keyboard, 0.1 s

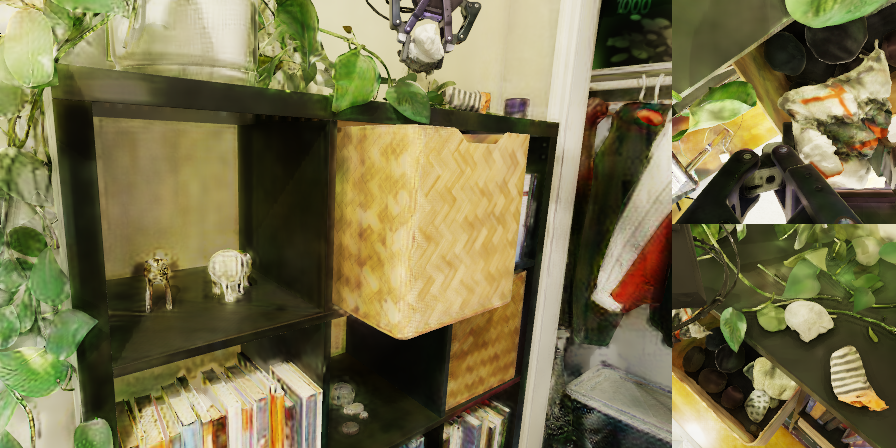R 129 -136 675, -16 99 1, 99 16 5, 53. Camera -79, 1 19 98, 100 -3 0

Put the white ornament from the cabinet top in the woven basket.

> f12 q3 x40
